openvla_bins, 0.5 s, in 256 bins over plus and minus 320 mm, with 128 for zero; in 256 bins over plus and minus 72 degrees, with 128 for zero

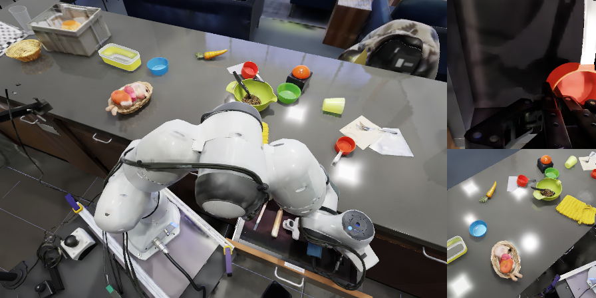R 420 366 795, 28 54 80, 33 -83 44, 4. Camera 796, 0 -55 -83

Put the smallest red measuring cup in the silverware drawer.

128 132 134 128 128 128 8
